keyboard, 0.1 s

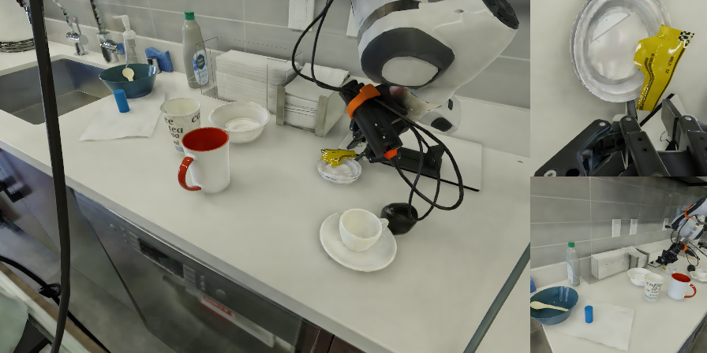R 203 366 535, -21 89 41, -40 -46 80, 30. Camera 398, 0 63 77, 100 0 0

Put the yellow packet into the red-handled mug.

-
